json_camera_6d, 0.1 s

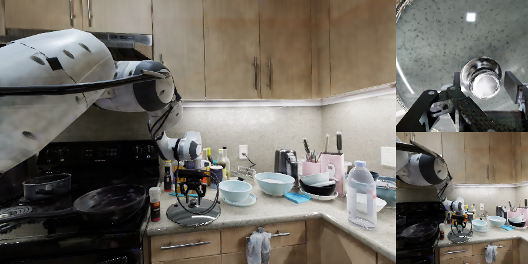R -22 345 781, 1 100 0, -96 1 28, 58. Camera 396, -3 -100 -1
{"arm": {"position": [-0.022, 0.345, 0.781], "rotation": [-0.278, 0.003, -0.961, -0.961, 0.012, 0.278], "gripper": 0.058}}

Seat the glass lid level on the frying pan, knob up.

{"arm": {"position": [-0.023, 0.344, 0.782], "rotation": [-0.293, 0.015, -0.956, -0.956, 0.019, 0.293], "gripper": 0.017}}
